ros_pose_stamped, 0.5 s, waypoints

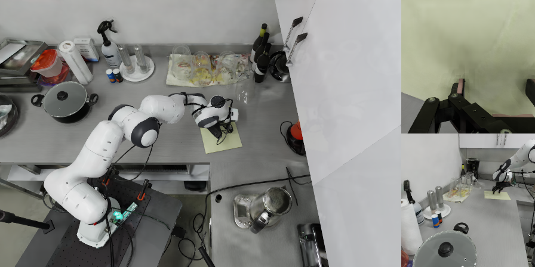R 665 -378 8, 18 -11 -98, 48 88 -2, 75. Camera -43 -504 1328, 42 16 -89, 35 -93 0
pose: {position: {x: 0.6653, y: -0.3776, z: 0.0082}, orientation: {x: 0.247, y: 0.963, z: -0.034, w: 0.100}}
gripper: {position: 0.0754}

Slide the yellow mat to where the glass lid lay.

pose: {position: {x: 0.6235, y: -0.2953, z: -0.0087}, orientation: {x: 0.252, y: 0.962, z: -0.027, w: 0.106}}
gripper: {position: 0.0751}
